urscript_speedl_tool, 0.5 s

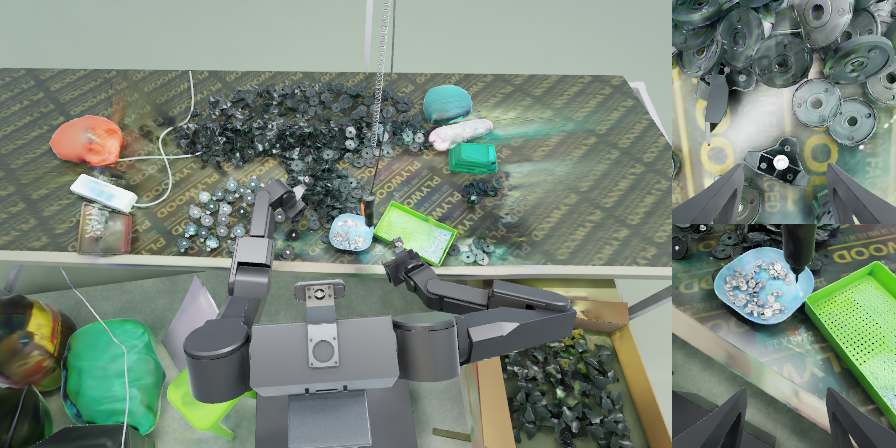R 149 1154 523, -36 67 65, 87 -1 49, 54. L -157 1222 741, 20 96 18, 67 1 -74, 55. Camera 1278, -2 87 49, 100 2 0

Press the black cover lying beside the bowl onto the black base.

speedl(in_tool([0.000, 0.000, 0.000, 0.00, 0.00, 0.00]), a=5) # right
rq_move(115) # right
speedl(in_tool([0.018, 0.062, 0.014, 0.13, -0.26, -0.53]), a=5) # left
rq_move(110) # left
